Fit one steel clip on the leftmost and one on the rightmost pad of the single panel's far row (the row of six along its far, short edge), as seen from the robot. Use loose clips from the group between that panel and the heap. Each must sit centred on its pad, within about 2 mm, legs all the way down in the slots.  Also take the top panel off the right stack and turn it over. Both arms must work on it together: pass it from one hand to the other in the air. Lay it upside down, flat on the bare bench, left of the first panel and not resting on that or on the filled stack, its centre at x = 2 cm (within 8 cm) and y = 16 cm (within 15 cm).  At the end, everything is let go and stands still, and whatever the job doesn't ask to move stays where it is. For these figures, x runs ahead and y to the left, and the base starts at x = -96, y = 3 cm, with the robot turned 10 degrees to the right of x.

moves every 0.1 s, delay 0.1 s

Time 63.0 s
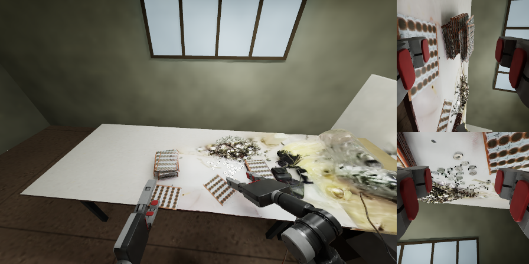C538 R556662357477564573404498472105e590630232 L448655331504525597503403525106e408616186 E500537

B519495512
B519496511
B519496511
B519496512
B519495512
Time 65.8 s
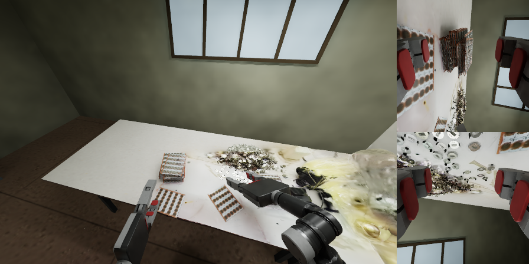C538 R557661359477564573404498472105e591628234 L449654334504525597503403525106e409615188 E500537

B493484522
B494485521
B494485521
B494485521
B493485522
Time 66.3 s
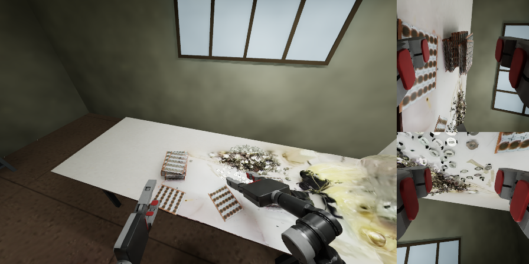C537 R555660359477564573404498472105e590627234 L448653333503525597503403525106e409613187 E500537

B493485522
B493485522
B493485522
B494485521
B494485521
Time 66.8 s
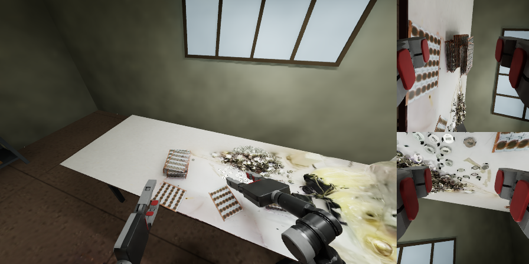C537 R555661358477564573404498472105e590628234 L448654333504525597503403525106e408614187 E500537

B494485521
B493485521
B493485522
B493485522
B493485522
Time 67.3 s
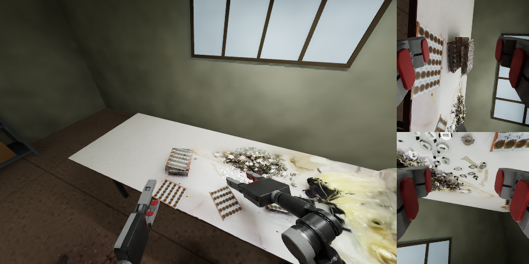C538 R556663358477564573404498471105e591630234 L448656332503525597503403525106e409616186 E500537

B493485522
B494485521
B494485521
B494485521
B494484522
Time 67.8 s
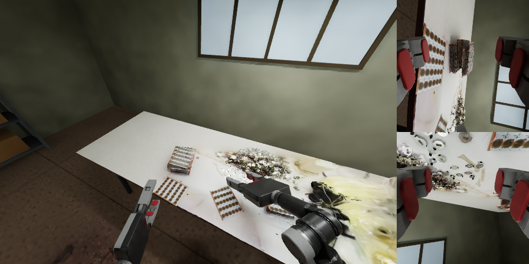C538 R554660359477564573404498472105e588627234 L447653334504525597503403525106e406614188 E500537

B494484522
B494484522
B494484522
B495484522
B495484521
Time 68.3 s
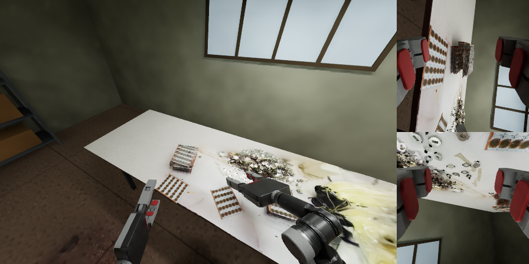C538 R552664356477564573404498472105e586632232 L444657331503525597503403525106e405618185 E500537

B495484521
B495484521
B495484521
B495484522
B495484522
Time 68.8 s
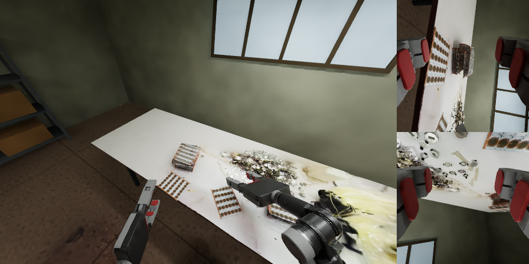C538 R555662358477564573404498472105e590630234 L447655333503525597503403525106e408616187 E500537

B495484522
B495484522
B495484521
B495485521
B495485521
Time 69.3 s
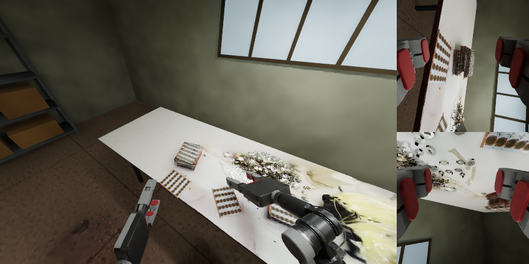C538 R553661359476564573404498471105e589628235 L446654333503525597503403525106e407614187 E500537

B497488516
B498492510
B500495506
hold
hold
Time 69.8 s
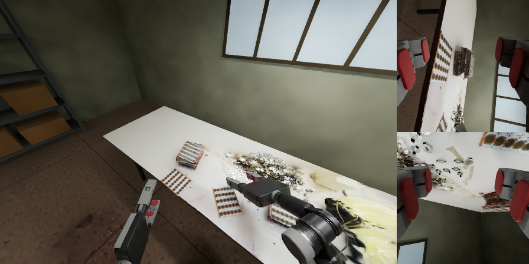C537 R554662357477564573404498472105e589630233 L447655332504525597503403525106e407616186 E500537

hold
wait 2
R500499500500500500460
R500499500500500500460
R500500500500500500460
R500500500500500500460
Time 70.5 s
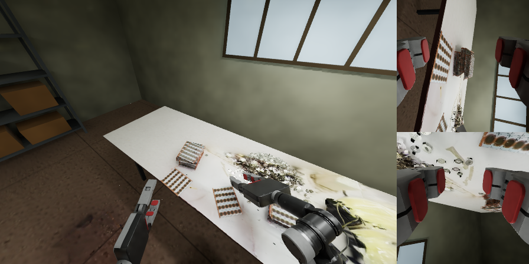C537 R554662357477564573404498472012e589630233 L447655332504525597503403525106e407616186 E500537

hold
R500499500500500500488
R500500500500500500482
hold
hold
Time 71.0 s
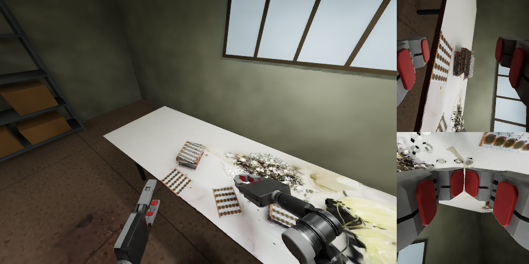C537 R554662357477564573404498472009e589630232 L447655332504525597503403525106e407616186 E500537

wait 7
R502501500500501500500e499500499
R509505501500505500500e499500496
R518510502499509499500e498500493
R525514501500512499500e497500490
R528513501501514499500e498499485
R528514498502515498500e497499484
